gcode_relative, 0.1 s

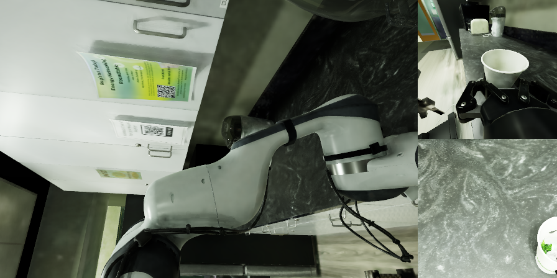R 479 -47 49, 47 81 -35, 86 -50 -2, 74. Camera 142 -604 549, 53 84 -14, -1 -17 -99

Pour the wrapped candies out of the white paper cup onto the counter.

G91 G1 X0.0 Y0.7 Z-0.4 A0.0 B0.0 C0.0 S73.8
